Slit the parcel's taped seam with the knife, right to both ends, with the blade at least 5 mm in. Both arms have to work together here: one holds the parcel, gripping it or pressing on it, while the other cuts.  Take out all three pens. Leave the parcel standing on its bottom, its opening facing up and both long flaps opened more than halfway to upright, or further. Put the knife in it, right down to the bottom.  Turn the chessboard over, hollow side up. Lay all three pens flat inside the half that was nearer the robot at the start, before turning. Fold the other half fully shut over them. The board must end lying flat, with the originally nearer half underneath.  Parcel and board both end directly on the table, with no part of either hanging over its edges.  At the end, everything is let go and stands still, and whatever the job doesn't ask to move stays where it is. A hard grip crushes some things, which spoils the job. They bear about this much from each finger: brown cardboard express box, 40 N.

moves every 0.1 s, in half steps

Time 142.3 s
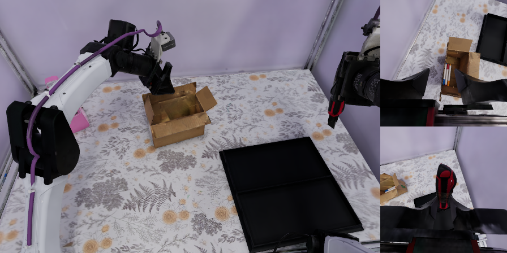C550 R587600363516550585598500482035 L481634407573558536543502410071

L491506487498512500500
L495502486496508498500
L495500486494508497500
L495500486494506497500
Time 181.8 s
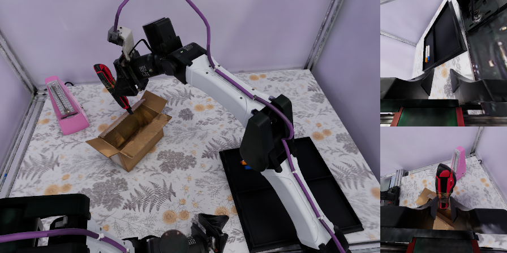C550 R445618386407536509515516598034 L521662306589529536501577436044

L518434506503498472500
L510450503502498478500
L508460503501500484500
L504474500499500490500
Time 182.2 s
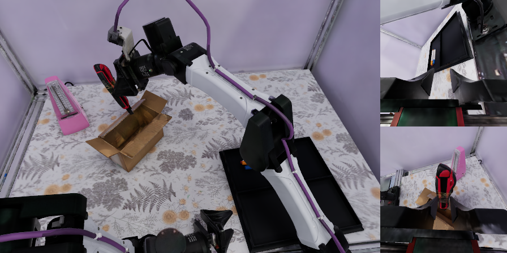C550 R445618386407536509515516598034 L522656306591520537508577437044

L502488498
hold
L500506500
L500508500
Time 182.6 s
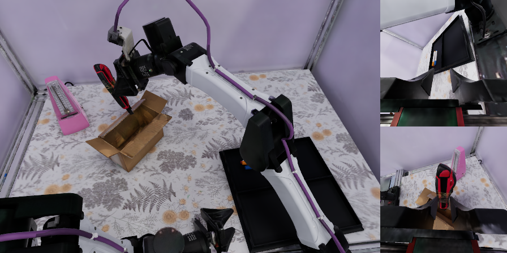C550 R445618386407536508515516598034 L523654306591518537511577437044

L500508500
L500508498
L500510498
L498510498
L498510500
L498510500
L498508500
L498506500
L498506500
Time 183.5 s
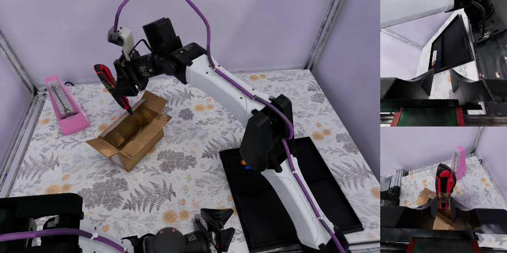C550 R445618386407536508515516598034 L523654306591519537510577436044

L500504500
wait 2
R507502489513498509490
R516504477524496520490
R523504466538494527490
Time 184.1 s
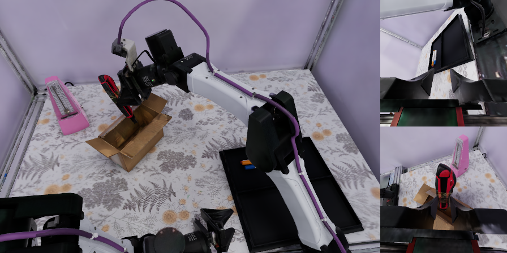C550 R446626384408538507515518597034 L523654306591519537510577436044

R521454468554492543490
R512408477569490554490
R512396477573490557490
R514408475573490555490
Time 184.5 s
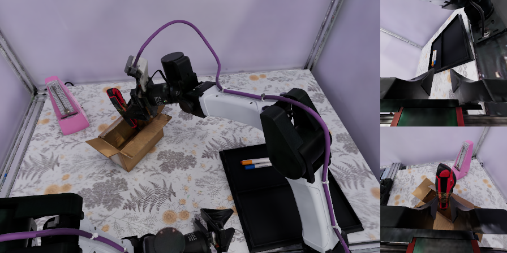C550 R451630377403523509509501600034 L523654306591519537510577436044

R519424472570492552490
R523436470566492550490
R527440468566494550490
R529434466566494550490
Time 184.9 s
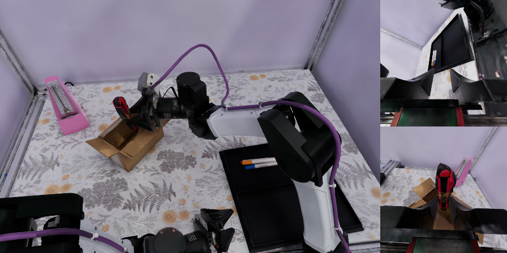C550 R454631372400504507506481598034 L523655306591519537510577436044

R531432465566496550490
R514432479556498543490
R497442494543500534490
R479458508528502523490
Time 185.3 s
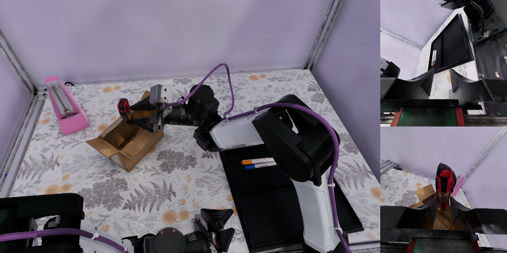C550 R455624368401485501507460592034 L523655306591519537509577436044

R466478517517504514490
R464472519509504507490
R466464517506504505490
R468462517498504500490
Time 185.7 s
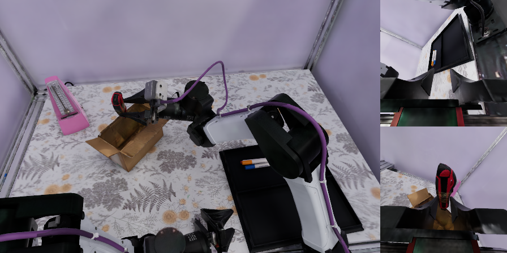C550 R452620371402481499508456589034 L523655306591519537509577436044

R468470523493506493490
R465484527485506487490
R463496529482504482490
R459510530478504480490
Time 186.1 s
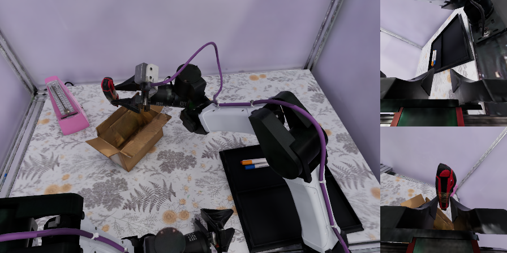C550 R447611375401483499507457590034 L523655306591519537509577436044

R459524530476504478490
R457538530474504476490
R457542528474504476490
R459542526476504476490
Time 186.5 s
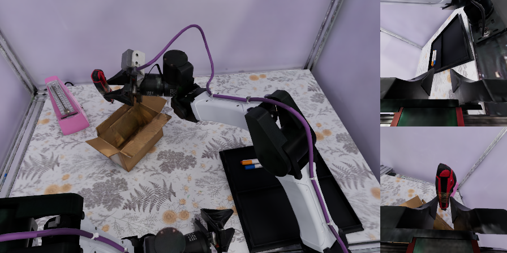C550 R441612380400491500503464593034 L523655306591519537509577436044

R462542525476506476490
R464546525476506476490
R464550525476506476490
R474546518482506480490
